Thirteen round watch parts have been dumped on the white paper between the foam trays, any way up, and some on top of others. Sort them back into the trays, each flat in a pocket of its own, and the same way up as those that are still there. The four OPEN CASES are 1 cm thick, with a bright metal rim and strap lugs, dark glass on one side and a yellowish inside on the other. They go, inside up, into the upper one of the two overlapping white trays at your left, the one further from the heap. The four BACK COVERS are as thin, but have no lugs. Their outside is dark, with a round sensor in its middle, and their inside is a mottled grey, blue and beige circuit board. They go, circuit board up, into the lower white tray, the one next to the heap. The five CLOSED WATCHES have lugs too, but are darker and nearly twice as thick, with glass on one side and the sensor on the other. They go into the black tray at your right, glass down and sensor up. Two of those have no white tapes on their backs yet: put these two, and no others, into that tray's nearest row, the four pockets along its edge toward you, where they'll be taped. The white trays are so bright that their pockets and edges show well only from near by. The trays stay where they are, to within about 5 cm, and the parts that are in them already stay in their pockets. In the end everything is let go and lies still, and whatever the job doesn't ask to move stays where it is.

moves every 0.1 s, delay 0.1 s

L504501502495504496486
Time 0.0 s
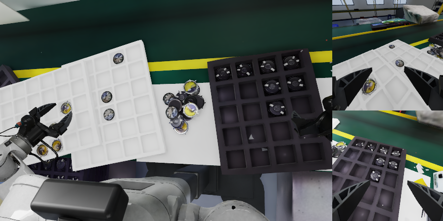C572 R555683277482582555594497535089e558602169 L351680286535556575590501457090e376664181

L507501504489507491486
L512501508481513485491e432472512
L517501509475518481500e415455521
L523505508475518484500
L528505509479515487500
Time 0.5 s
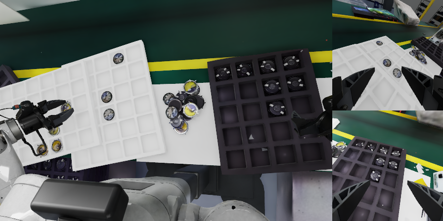C572 R555683277482582555594497535089e558602169 L358681289562562547576465446077e354655187

L546505509487509493500
L558505509494504500500
L568503507498503501500e506508501
L568503507498503500500e489486501
L568505504497503501500
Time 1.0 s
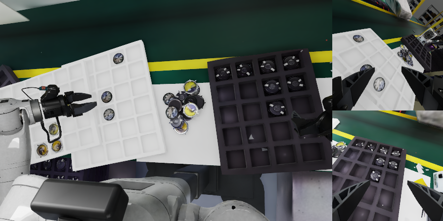C572 R555683277482582555594497535089e558602169 L384683293571564530567450446077e345649196

L568508500496503502500
L570509499496504502500
L570507499496504501500e490498535
L562507498494500504500e495503538
L557509494492497507500
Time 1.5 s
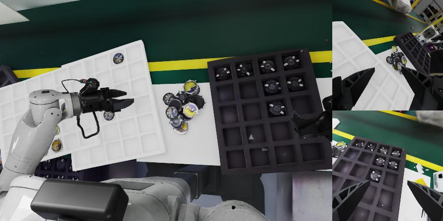C572 R555683277482582555594497535089e558602169 L418687294570568524568448448077e338643207

L548510490485490515500
L543509488478483521500e516515577
L541512483471478528500e530517598
L542519471463476534500e548516618
L537522461460477537500e548491631
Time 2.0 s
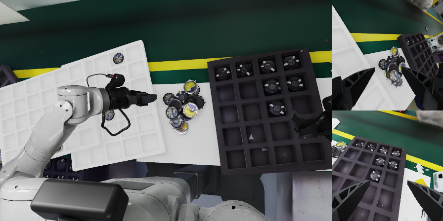C572 R555683277482582555594497535089e558602169 L435691296556579524582450473077e343648226

L531522452459481539500e549465636
L516515459469489535500e541456611
L502509473479493529500e532456581
L496501492492497517500e519470544
L498497506501500505500
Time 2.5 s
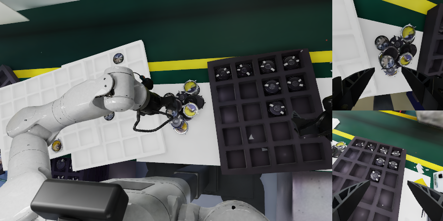C572 R555683277482582555594497535089e558602169 L446698282519598494598482510077e358642263

L499499503
hold
hold
L501509500500500500484
L503517499501500500484
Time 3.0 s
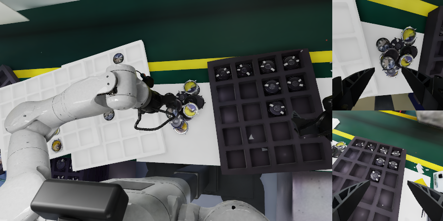C572 R555683277482582555594497535089e558602169 L445698283517598495598484510073e359639266

L504521496501500500491
L504521495e499492505
L503518496e499487508
L499513502
L500508503
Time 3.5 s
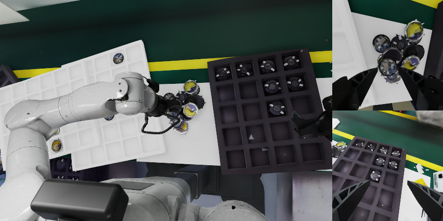C572 R555683277482582555594497535089e558602169 L447707282517598496598484510062e359638267

L501506500
L501503499e499491505
L501501498e499490505
L499499502501500500475
L500500501500500499475
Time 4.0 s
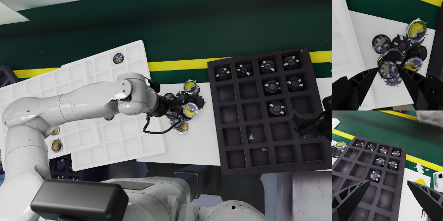C572 R555683277482582555594497535089e558602169 L447709282517599496598484510057e360636268

L500500500500500500485
L500500500500500500488
L500500500500500500488
L500500500500500500488
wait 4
L499486500501506501490
L498473499501512503490
L474479492504526505490
